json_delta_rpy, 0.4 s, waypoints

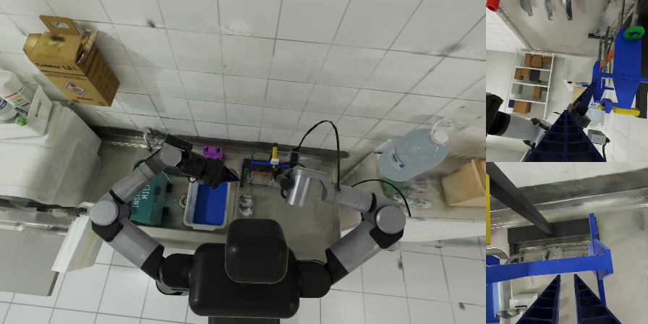R 389 -168 340, 50 0 -87, -16 -98 -9, 18. L 338 34 405, -15 -83 -54, 99 -10 -13, 0. Camera 53 12 1326, 37 0 -93, 2 -100 1

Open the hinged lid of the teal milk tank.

{"right": {"position": {"x": -75.0, "y": -16.4, "z": 55.8}, "rotation": {"roll": 5.9, "pitch": 5.6, "yaw": -11.9}}, "left": {"position": {"x": -0.2, "y": -0.2, "z": 0.1}, "rotation": {"roll": 0.0, "pitch": 0.1, "yaw": 0.0}}}
